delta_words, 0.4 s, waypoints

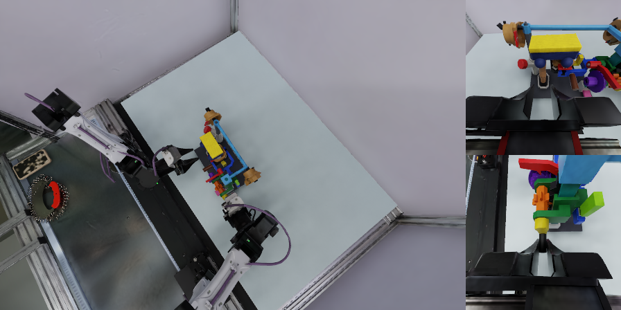R -14 858 39, -48 50 72, 84 1 55, 16. L -156 819 223, 82 15 55, 55 1 -83, 36. Camera 955, 0 97 26, 100 0 0

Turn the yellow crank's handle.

R right 4 down 1 away 1 tipright 1 close 16 L right 0 tipaway 0 open 1
